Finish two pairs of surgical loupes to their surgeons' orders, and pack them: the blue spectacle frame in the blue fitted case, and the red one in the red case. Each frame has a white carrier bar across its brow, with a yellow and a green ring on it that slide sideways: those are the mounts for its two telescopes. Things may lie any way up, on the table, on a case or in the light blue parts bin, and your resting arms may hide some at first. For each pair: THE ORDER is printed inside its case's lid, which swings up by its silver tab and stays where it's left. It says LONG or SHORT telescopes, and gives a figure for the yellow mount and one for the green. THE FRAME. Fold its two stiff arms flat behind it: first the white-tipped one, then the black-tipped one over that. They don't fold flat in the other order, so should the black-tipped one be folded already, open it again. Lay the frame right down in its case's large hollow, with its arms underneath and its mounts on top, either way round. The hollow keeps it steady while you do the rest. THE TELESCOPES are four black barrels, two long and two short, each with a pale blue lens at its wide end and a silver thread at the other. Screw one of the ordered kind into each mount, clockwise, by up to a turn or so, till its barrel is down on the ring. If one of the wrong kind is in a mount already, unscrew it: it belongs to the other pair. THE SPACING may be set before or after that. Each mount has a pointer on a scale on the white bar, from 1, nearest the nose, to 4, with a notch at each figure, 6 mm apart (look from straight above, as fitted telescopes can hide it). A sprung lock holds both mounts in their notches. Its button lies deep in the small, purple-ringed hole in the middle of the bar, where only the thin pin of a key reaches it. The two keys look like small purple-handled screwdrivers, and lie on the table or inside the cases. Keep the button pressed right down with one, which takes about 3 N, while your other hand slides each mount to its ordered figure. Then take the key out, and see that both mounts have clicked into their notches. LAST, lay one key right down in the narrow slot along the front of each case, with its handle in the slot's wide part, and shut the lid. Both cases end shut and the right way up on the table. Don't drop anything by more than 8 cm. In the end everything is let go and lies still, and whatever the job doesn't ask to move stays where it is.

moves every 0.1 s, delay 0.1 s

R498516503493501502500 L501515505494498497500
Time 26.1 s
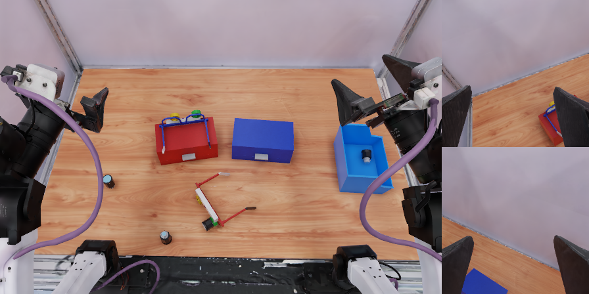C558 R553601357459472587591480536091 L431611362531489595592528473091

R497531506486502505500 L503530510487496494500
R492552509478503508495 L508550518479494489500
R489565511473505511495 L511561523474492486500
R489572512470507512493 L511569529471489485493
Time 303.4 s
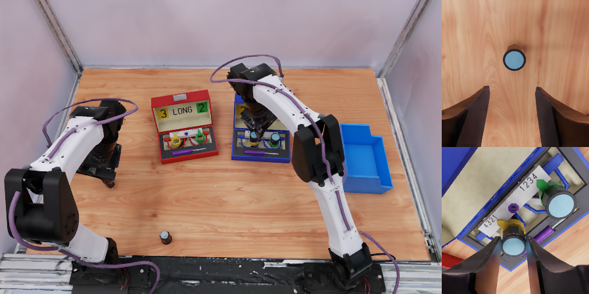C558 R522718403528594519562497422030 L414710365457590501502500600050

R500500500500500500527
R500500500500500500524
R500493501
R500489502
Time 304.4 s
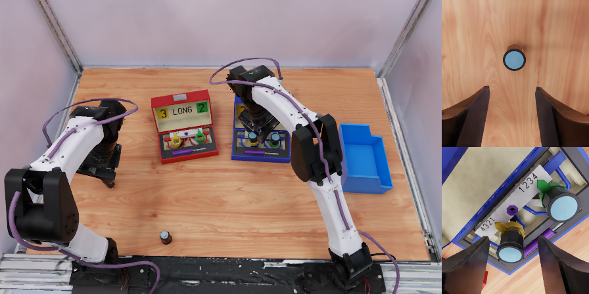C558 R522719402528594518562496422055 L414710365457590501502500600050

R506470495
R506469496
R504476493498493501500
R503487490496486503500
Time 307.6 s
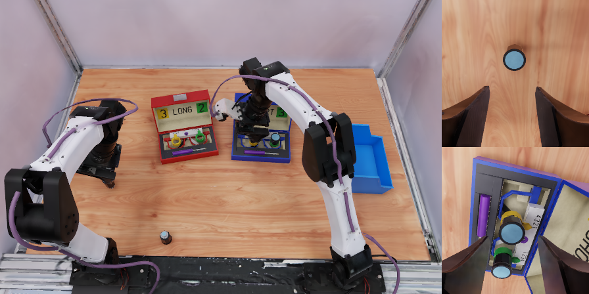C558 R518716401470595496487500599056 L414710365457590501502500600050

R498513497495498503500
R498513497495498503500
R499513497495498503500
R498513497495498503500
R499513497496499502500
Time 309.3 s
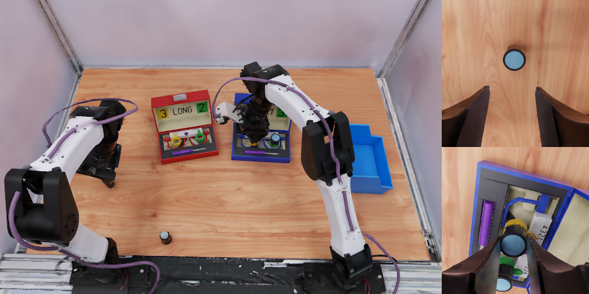C558 R517720400467594492484503599029 L414710365457590501502500600050

R500500500500501499483
R500502501
hold
R499503503502501500490
R498505506503500501490
R499505503502500500490
R500505500500501499490
R500505500
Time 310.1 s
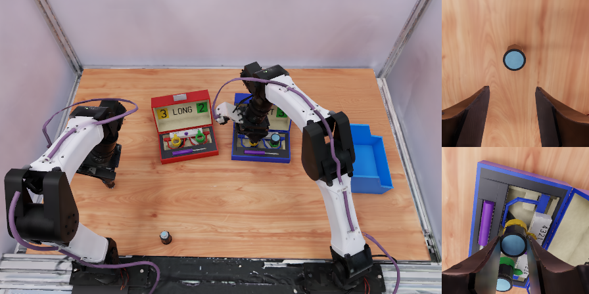C558 R517720400467594492484503599029 L414710365457590501502500600050

R500505500
R498504505502504504490
R495503509503506508490
R495502509503510510490
R496502509503512511490
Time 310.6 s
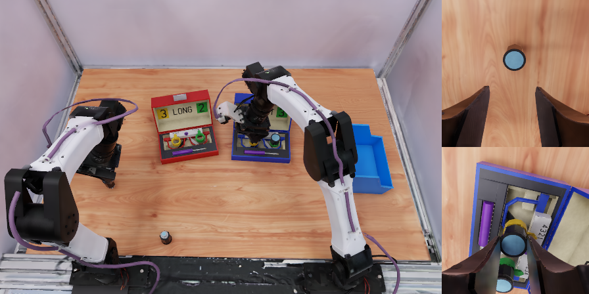C558 R517720400462592494488502599029 L414710365457590501502500600050

R496501510504513511490
R496501510504513511490
R498502511504515508490
R500502512504517505490
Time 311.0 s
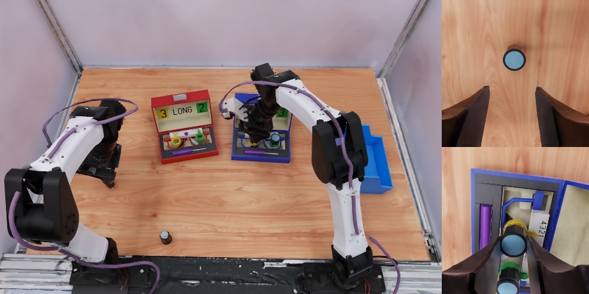C558 R518720400453588501502500600029 L414710365457590501502500600050

R500502513505522502490
R500502513505525500490
R500502513505529499490
R501501513504531498490
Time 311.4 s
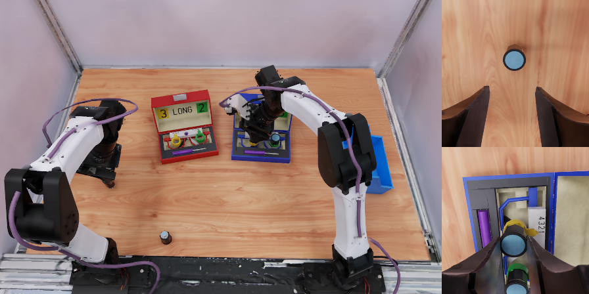C558 R518720400451587509520501598029 L414710365457590501502500600050

R501501513504532498490
R501501513504532497490
R501500512504533498490
R501500512505533498490
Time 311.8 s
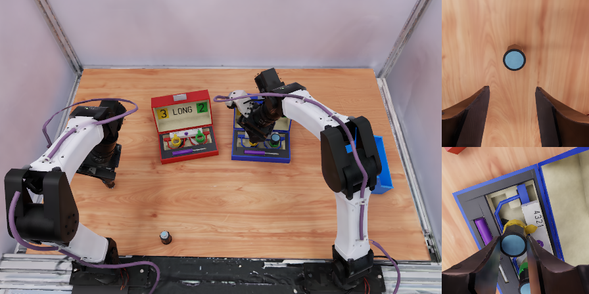C558 R518720401456587522548502587029 L414710365457590501502500600050

R501500512505533498490
R502500512505533498490
R502499512504534498490
R502499511504534498490
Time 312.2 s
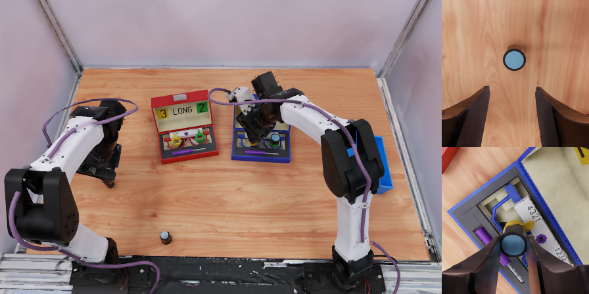C558 R518720401463587532568502574029 L414710365457590501502500600050

R504500508503534498490
R505501505503534497490
R507502502502533496490
R509504498500533495490
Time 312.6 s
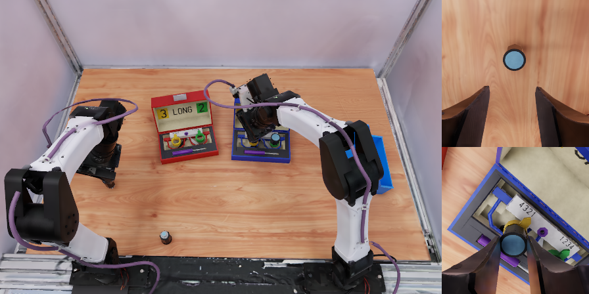C558 R518720402474588540585501552029 L414710365457590501502500600050

R511504496500531495490
R511505495499530495490
R511506494499529495490
R511507495499528494490
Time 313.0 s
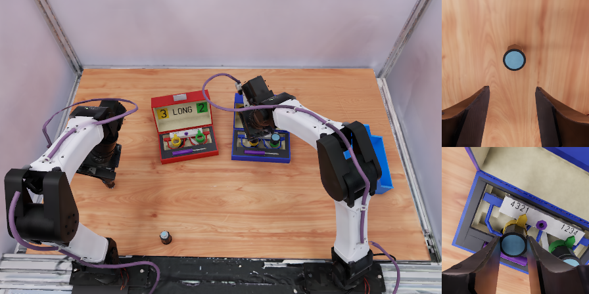C558 R519720402485588545596501529029 L414710365457590501502500600050

R510507495499528494490
R510507495498527494490
R510507495498527494490
R510508494498527494490
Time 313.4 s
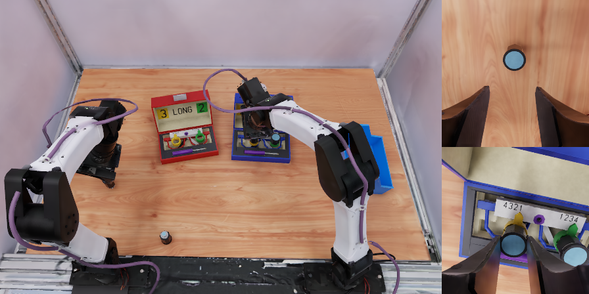C558 R519720402496588548600502504029 L414710365457590501502500600050

R510508494498527493490
R510508494498526493490
R510508494498526493490
R510508494498526493490
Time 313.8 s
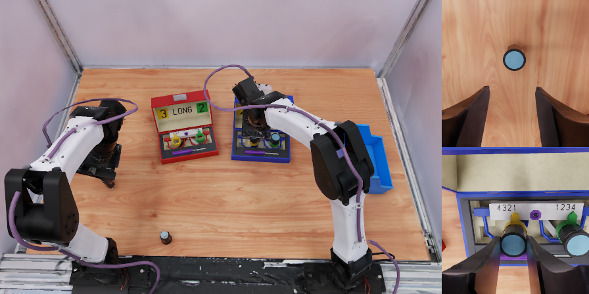C558 R520720402505588547599502485029 L414710365457590501502500600050

R510508493498526493490
R510508493498526493490
R510509493498526493490
R510509493498526493490
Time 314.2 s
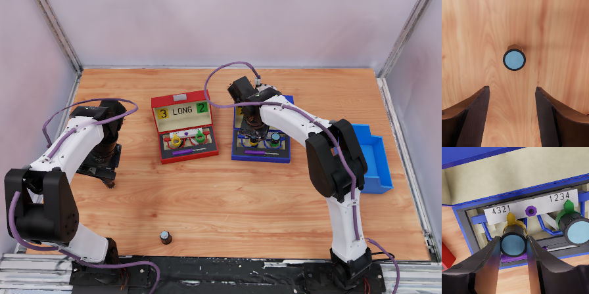C558 R520720402515588544593502464029 L414710365457590501502500600050

R500500500500500500490
R500500500500500500490
R500501500500497500490
hold
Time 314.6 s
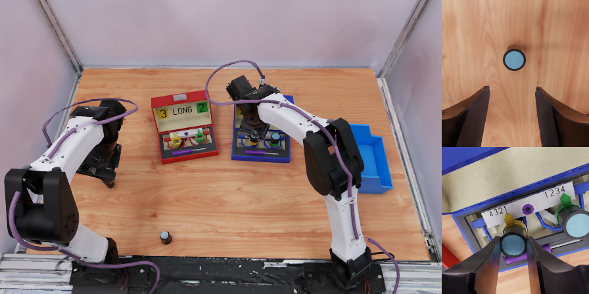C558 R520720402517589543591503458029 L414710365457590501502500600050

hold
R498500499
R498500499500499499527
R498500499500499499527
R499500499500499499524
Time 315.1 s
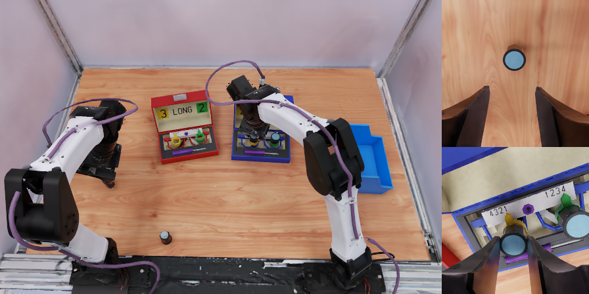C558 R519720402516589542591504459053 L414710365457590501502500600050

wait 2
R502499501
R501499501
R501499501
R501499502
R503491498500500497500
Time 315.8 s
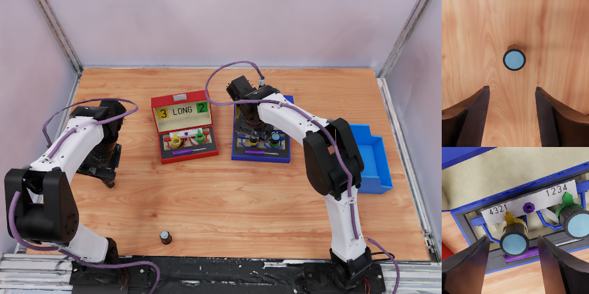C558 R520721402516589542591503459055 L414710365457590501502500600050

R505483494498500497500
R504475495498500497500
R501467498
R489472492500499504500
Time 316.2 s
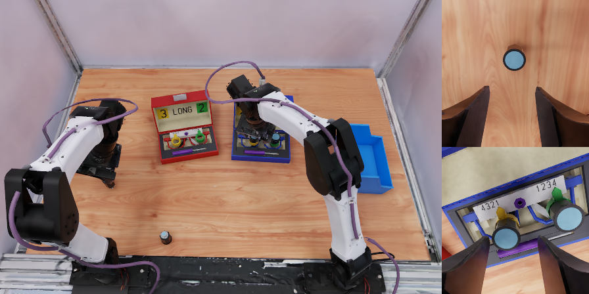C558 R521717400519590539591499459055 L414710365457590501502500600050

R478481483498499509500
R472488469495499511500
R469488460493499513500
R470488452491500513500
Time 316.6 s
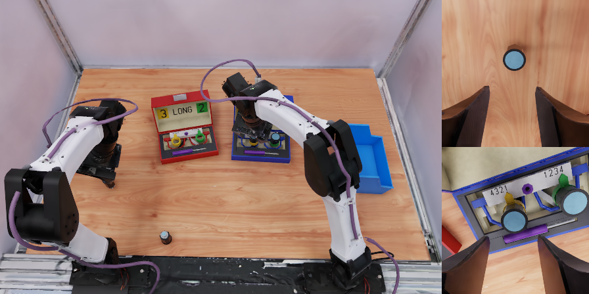C558 R515716393514593535593500462055 L414710365457590501502500600050

R477486460493501512500
R476485462493503513500
R474486462493503513500
R470487457491503514500
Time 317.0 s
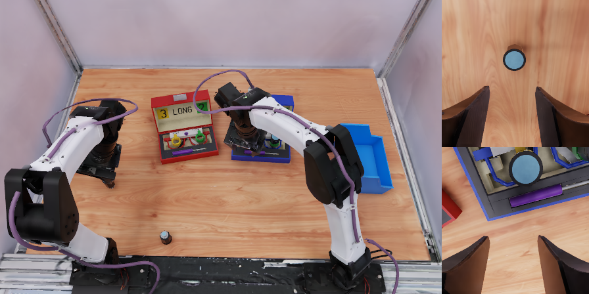C558 R509716383507596528593504462055 L414710365457590501502500600050

R474488463492503512500
R473487462491503512500
R473487462491504511500
R471488456489504511500
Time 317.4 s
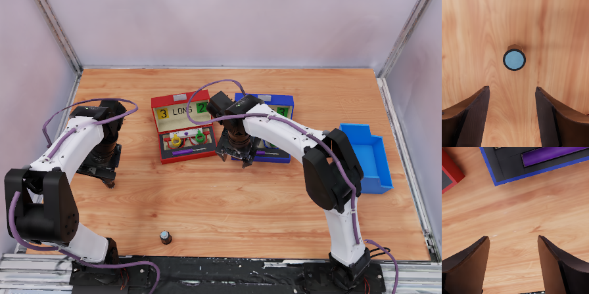C558 R502716375502598522592507462055 L414710365457590501502500600050

R476487462491504510500
R475487461489504510495
R474487462488505510495
R470487458487505510500
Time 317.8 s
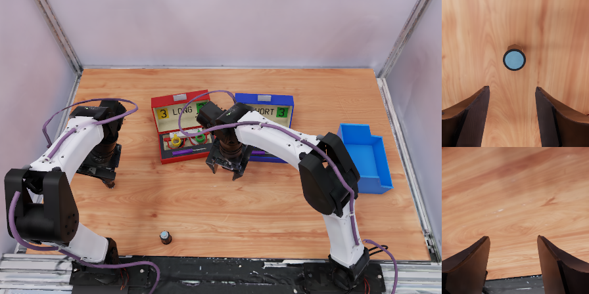C558 R494716363497599512592508461051 L414710365457590501502500600050

R474488464489505509500
R471489464487505509500
R469491465486506508500
R465492462484506508500
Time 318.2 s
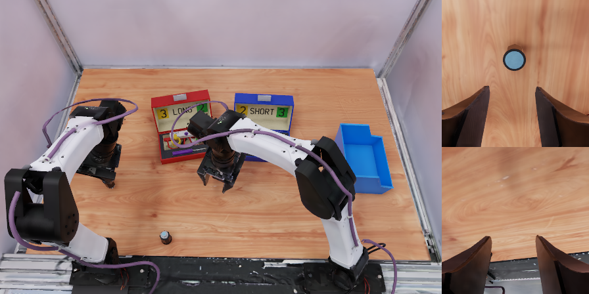C558 R487715354492600503590509458051 L414710365457590501502500600050

R468493468486505507500
R467496466484505506500
R466496467483506506500
R461495464482506506500
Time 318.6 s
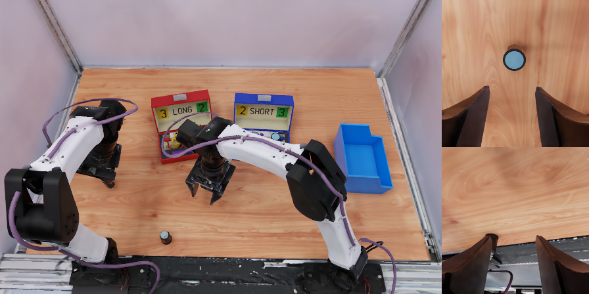C558 R478717345488599492589507456051 L414710365457590501502500600050

R468495468484505505500
R468494466483505504500
R469493467483506503500
R468493468482506502500
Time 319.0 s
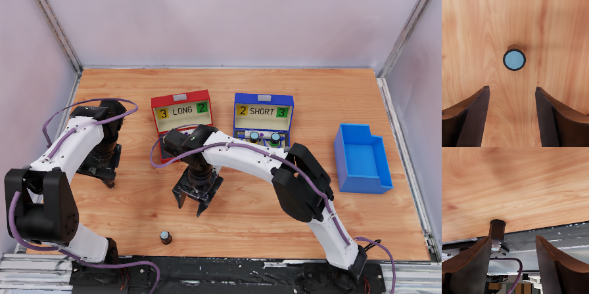C558 R469718338486597482588504454051 L414710365457590501502500600050

R470493468483505502500
R476492471484505501500
R481491476486505501500
R484490480488505501500
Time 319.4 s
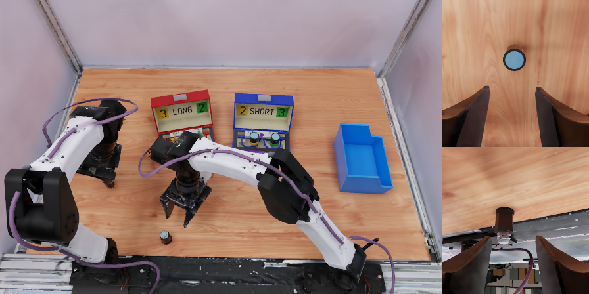C558 R462720332485595472588499452051 L414710365457590501502500600050

R486490482489505501500
R488490483490504501500
R489490485491504501500
R489491490493503502500
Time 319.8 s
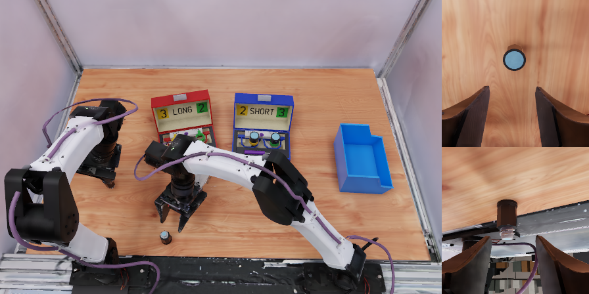C558 R460720329485594469587497451051 L414710365457590501502500600050

R489491495496503503500
R489492498498503503500
R491492498498503503500
R491492497498503503500
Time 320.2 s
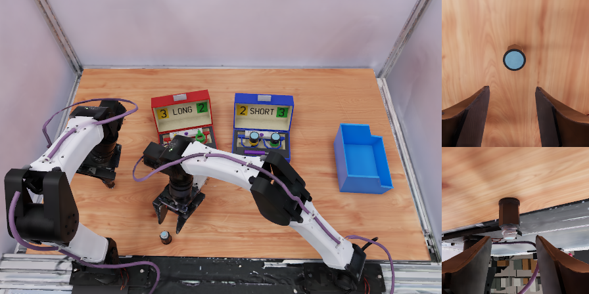C558 R459720329485594468587497450051 L414710365457590501502500600050

R492492497497502503500
R493492496497502502500
R493492496497502502500
R493492497497502502500
R494493496497502502500
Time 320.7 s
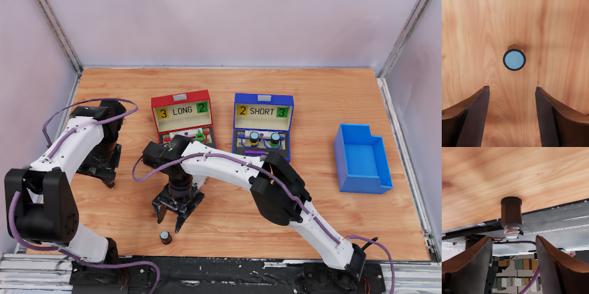C558 R458719329484594469586498450051 L414710365457590501502500600050

R496495496497501502500
R498497496
R499498498
hold
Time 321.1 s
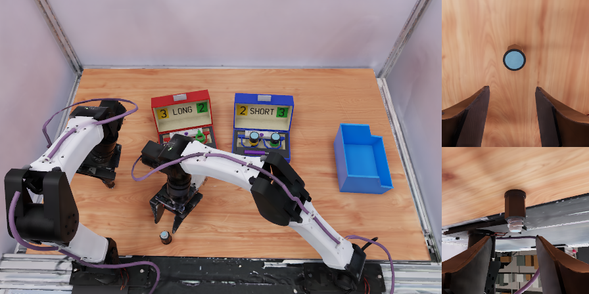C558 R456718329482592467586499449051 L414710365457590501502500600050

hold
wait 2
R497508500502501502500
R492516500502501504500
R494516499502501503500
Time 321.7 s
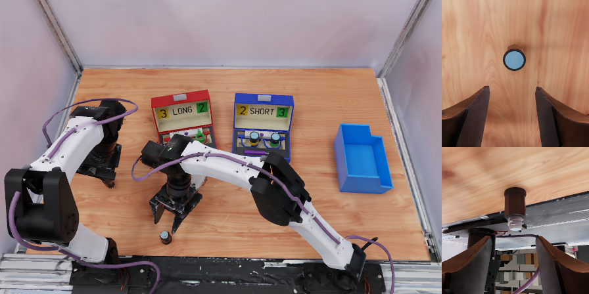C558 R456720328481592467586499448051 L414710365457590501502500600050

R495517497502501503500
R495516496502501503500
R497517495502501503500
R498511496502501503500
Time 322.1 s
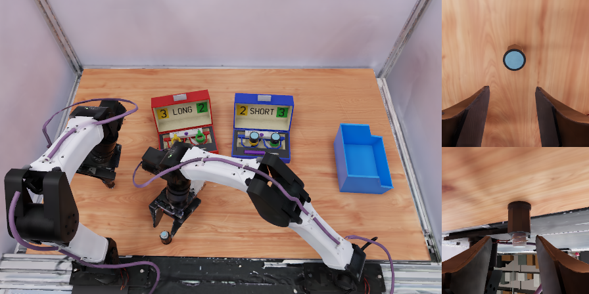C558 R455726327479592467585501448051 L414710365457590501502500600050

R497508497502501503500
R497504498502501503500
R497501499
R501501497500500500500
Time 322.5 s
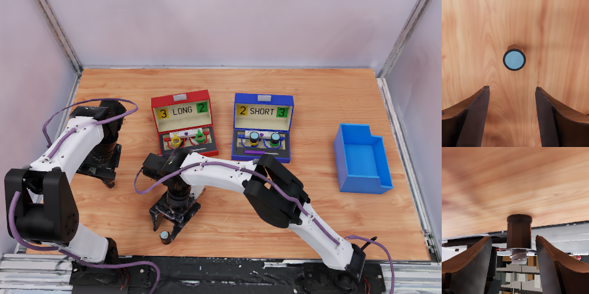C558 R454728326478592468585502447051 L414710365457590501502500600050

R504502496500500498500
R507503494499500497500
R507503494499500496500
R507503495499500497500
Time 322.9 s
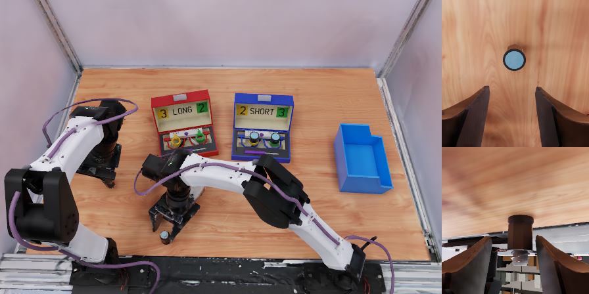C558 R453728326478592468585502448051 L414710365457590501502500600050

R507503497499500497500
R506503498
R506503498
R506503498500500498462
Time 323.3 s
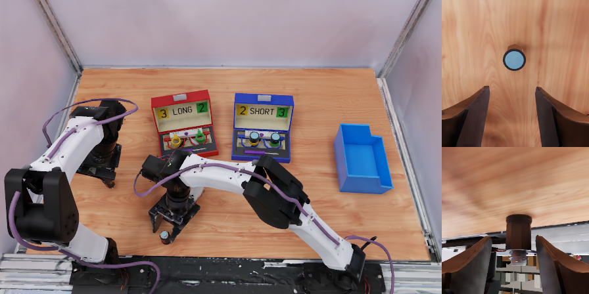C558 R454728325479592467585501448051 L414710365457590501502500600050

R505503498500500498462
R505503498500500498472
R505503499500500498487
R505503499500500498487
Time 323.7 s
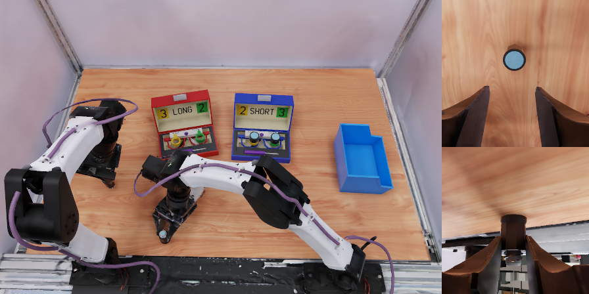C558 R454728325479592466585501448027 L414710365457590501502500600050

R504502500500500499487
R504502500
R504502500
R503502501
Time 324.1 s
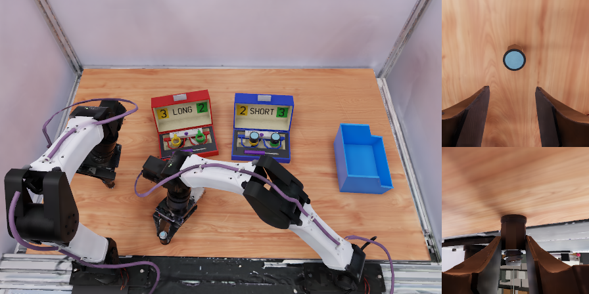C558 R454728324478591466585501448027 L414710365457590501502500600050

R503502501
R502502501
R502502501
R502502501
R502502501
R502502501
R502502501
R502502501
R502502501
R502502501
R502502501
R502502501
R502502501
R506490499500500497490
R509479498499500495490
R502472506510493504490
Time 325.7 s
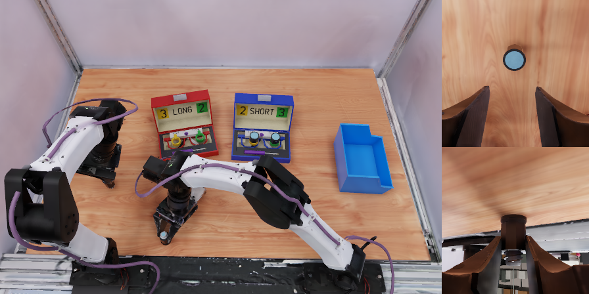C558 R456728324481592465585498448027 L414710365457590501502500600050

R490465516520486515490
R483466521529477525490
R480467520533471531490
R477469519536467533490
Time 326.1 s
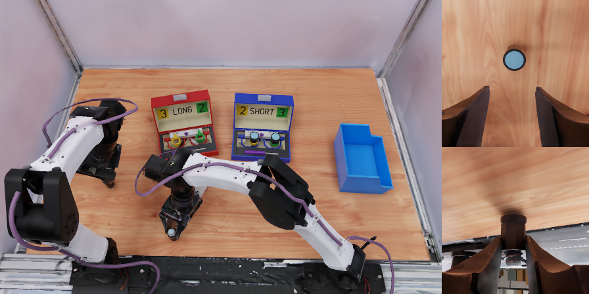C558 R462727328483597483593510464027 L414710365457590501502500600050

R473471519538465534490
R469472521540465534490
R467471523542465534490
R466470526545467533490
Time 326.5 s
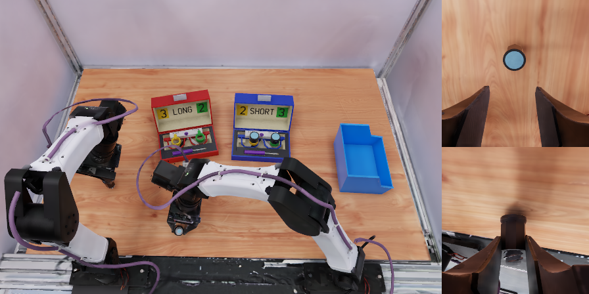C558 R464727330468595505595532501027 L414710365457590501502500600050

R466470529547469531490
R466470531550471529490
R467470532552474528490
R468470532553477526490
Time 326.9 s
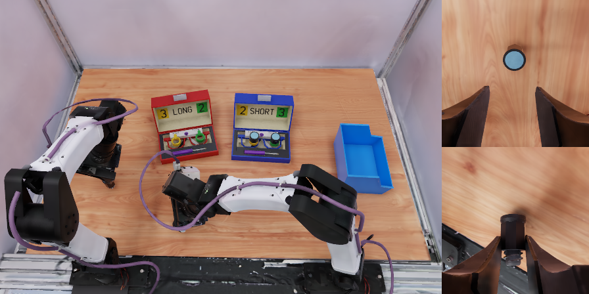C558 R464727334451584525585539536027 L414710365457590501502500600050

R471469532554480524490
R473468531553484521490
R476467530552488520490
R478466527549492518490
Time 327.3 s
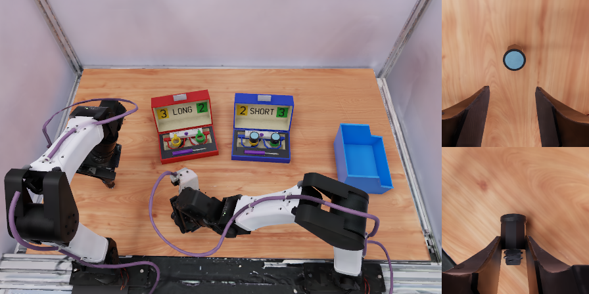C558 R464728340437562547572524565027 L414710365457590501502500600050

R478465525546494517490
R476470520537496517490
R476475515528497516490
R478478508517496513490
